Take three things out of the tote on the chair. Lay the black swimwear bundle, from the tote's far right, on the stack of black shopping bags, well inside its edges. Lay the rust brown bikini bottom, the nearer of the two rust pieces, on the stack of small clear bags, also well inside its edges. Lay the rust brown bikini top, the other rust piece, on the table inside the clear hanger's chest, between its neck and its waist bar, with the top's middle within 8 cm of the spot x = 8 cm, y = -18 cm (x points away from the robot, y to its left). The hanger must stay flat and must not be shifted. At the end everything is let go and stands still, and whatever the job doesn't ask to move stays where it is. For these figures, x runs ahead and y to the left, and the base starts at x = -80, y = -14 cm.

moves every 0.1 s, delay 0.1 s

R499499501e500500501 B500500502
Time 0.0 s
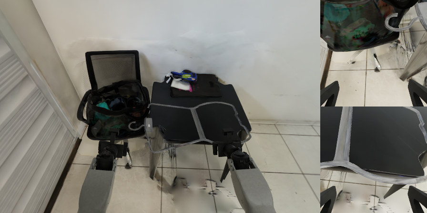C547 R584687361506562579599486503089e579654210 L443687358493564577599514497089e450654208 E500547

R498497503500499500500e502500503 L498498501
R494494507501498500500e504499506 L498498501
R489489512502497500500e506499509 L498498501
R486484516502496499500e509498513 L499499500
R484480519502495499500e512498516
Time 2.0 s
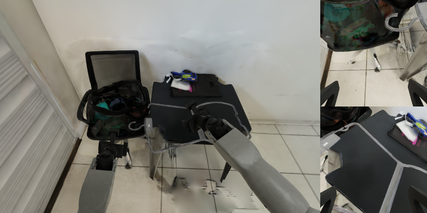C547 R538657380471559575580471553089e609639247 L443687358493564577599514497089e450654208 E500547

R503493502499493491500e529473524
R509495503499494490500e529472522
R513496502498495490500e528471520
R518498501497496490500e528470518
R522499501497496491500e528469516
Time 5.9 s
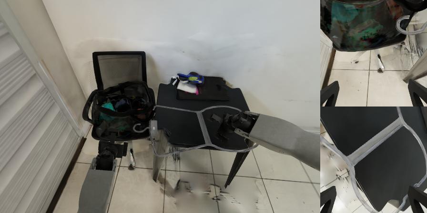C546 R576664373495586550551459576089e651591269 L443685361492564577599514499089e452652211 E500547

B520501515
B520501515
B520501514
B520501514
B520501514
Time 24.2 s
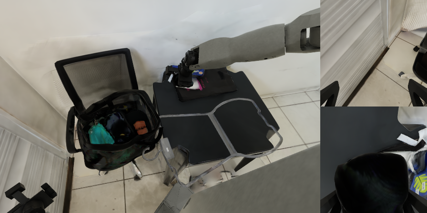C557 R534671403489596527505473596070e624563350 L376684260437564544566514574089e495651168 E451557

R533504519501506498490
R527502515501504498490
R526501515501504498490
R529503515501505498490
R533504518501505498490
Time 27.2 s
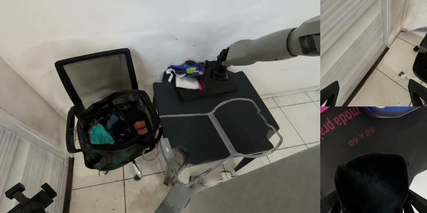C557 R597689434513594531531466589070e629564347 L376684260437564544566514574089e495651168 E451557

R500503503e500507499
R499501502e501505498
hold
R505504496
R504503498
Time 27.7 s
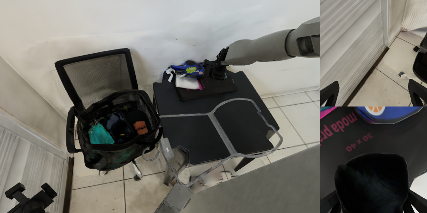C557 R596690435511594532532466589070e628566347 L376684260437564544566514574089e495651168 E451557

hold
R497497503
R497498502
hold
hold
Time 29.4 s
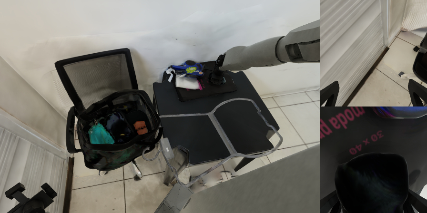C557 R596699435513594531531466589070e624572348 L376684260437564544566514574089e495651168 E451557

R501506499500500500522
R501503500500500500522
R501501500500500500520
hold
hold
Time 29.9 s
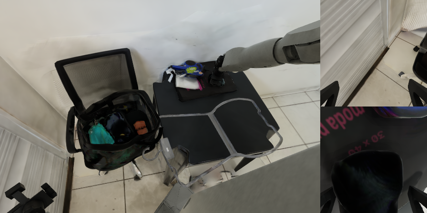C557 R597701435513594531531466589089e623573348 L376684260437564544566514574089e495651168 E451557

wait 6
R499485497500500500492
R498470495500500500492
R497454493500500500495
R499442498
R489444491501503502500
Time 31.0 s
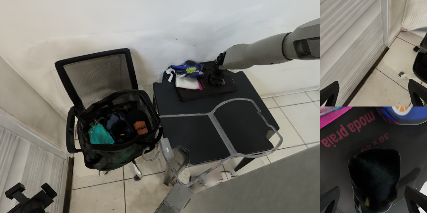C557 R593691431512595530530468590081e628567347 L376684260437564544566514574089e495651168 E451557

R476452481500504505500
R467471478499504506500
R465485479499503506500
R465492481500503506500
R478495486500502504500
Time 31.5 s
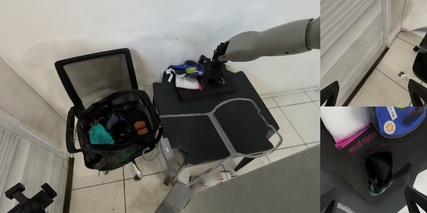C557 R581675423506595530539470587081e635556344 L376684260437564544566514574089e495651168 E451557

R478496487500502504500
R475495487501503505500
R467495481499503507500
R476496486499502505500
R477495490500503504500
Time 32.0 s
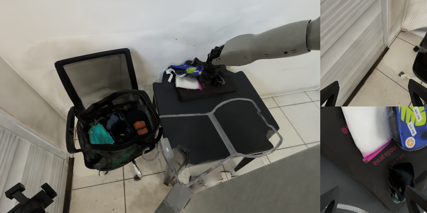C557 R569675414500596528545475586081e635556344 L376684260437564544566514574089e495651168 E451557

R473494487500504505500
R465494481500504506500
R473497486500502504500
R473497486499501504500
R470496485499503504500
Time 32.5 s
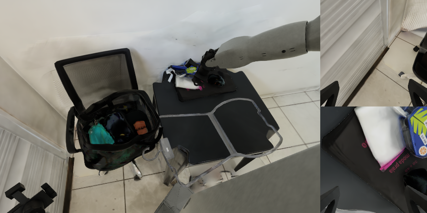C557 R558673407495596528552478582081e634557344 L376684260437564544566514574089e496651168 E451557

R464494482499504505500
R471497486499502504500
R472498485498502504500
R471496485498503503500
R466494483498503504500
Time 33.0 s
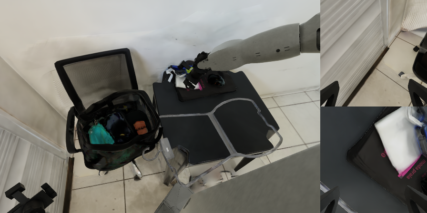C557 R546672400492596526559483579081e631560346 L376684260437564544566514574089e496651168 E451557

R471495486499501504500
R472497485499501504500
R471496485499503504500
R465496481499504504500
R471496485499501504500
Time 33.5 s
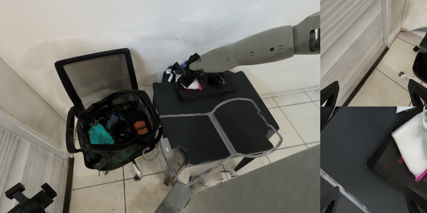C557 R533671393488596525564488576081e627563348 L376684260437564544566514574089e496651168 E451557

R470496484498501504500
R471496484499503504500
R466495482499504505500
R472496485499501504500
R472497483498501503500
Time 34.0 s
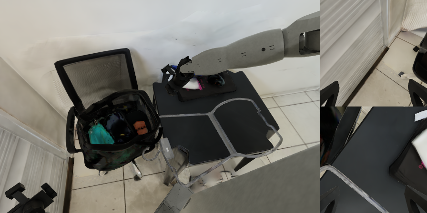C557 R520670385483596523569495573081e622567350 L376684260437564544566514574089e496651168 E451557

R471496484498503503500
R465495481498503505500
R471495485499501504500
R473496484498501503500
R471496484498503503500
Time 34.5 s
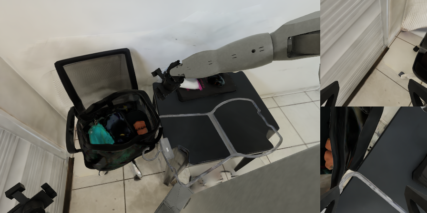C557 R507669377479595521572500570081e616572352 L376684260437564544566514574089e496651168 E451557

R465495481498503504500
R472496484498501503500
R472497482498501503500
R471497484498503503500
R466496481497503503500
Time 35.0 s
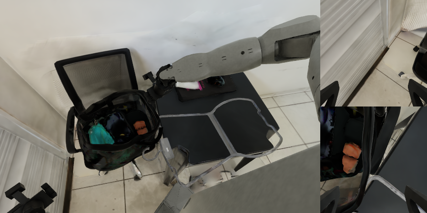C557 R495668369476595519575506566081e608577354 L376684260437564544566514574089e496651168 E451557

R473496484498501503500
R473500484498501503500
R473505484497503502500
R469508481497504501500
R475505483497502501500
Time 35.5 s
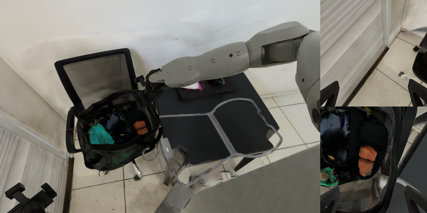C557 R483669362474595517579511561081e600582355 L376684260437564544566514574089e495651168 E451557

R479512483497502500500e477509502
R481520485497503499500e476511501
R479524487497504498500
R481515487497502500500
R488520488497502499500
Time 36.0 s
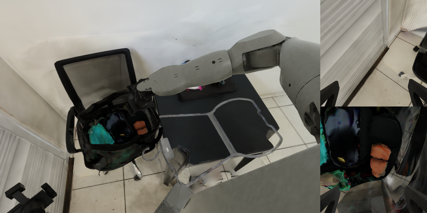C557 R473677354476596513582513556081e588589355 L376684260437564544566514574089e495651168 E451557

R495530491497503496500
R497538494498504495500
R497526492498502497500
R498526489497501497500
R502531494498502495500
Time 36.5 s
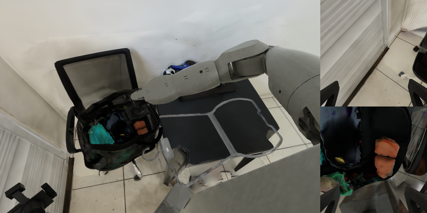C557 R470690350481598510585511552081e580596353 L376684260437564544566514574089e495651168 E451557

R504538499499503494500
R501526496498501496500
R501526492498501496500
R501526495498502495500
R501528497499502495500
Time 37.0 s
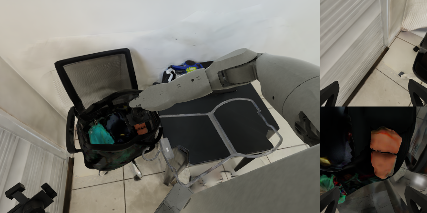C557 R472704349489599508588506548081e575602350 L376684260437564544566514574089e495651168 E451557

R500522495499501497500e491517489
R501518495499500497500e494516489
R505518496499500496500
R503514498499501496500
R500509499
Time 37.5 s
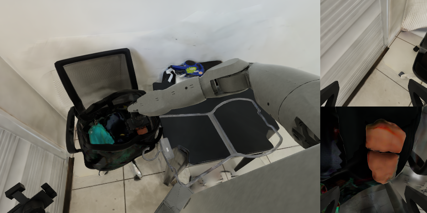C557 R473714348495600506589501546081e571608345 L376684260437564544566514574089e495651168 E451557

R499507499500500498500
R500507498
R500508498500500498500e497510492
R501508498e498511492
R503509496
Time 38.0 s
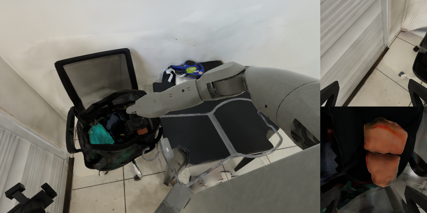C557 R472717348498600506590499545081e568610344 L376684260437564544566514574089e495651168 E451557

R502504498
hold
hold
hold
R503508504501500498500
R507516506502501496500
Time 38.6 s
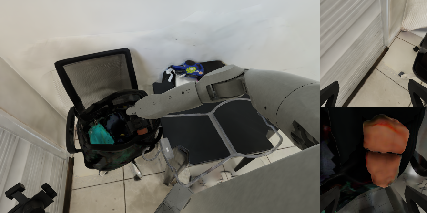C557 R473719347499600506590498545081e568612342 L376684260437564544566514574089e495651168 E451557

R508523505502501495500
R507523501501500496500
R505519500501500497500
R503515500501500497500e495511490
R501513501e494511489
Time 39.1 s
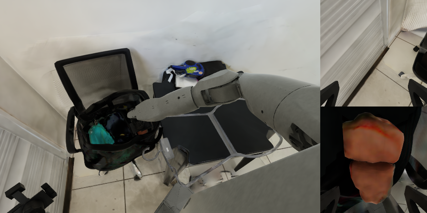C557 R476728350506599509590490543081e564616339 L376684260437564544566514574089e495651168 E451557

R501513497501500498500
R501510498
R500506498
R500506500500500499500
R501507501
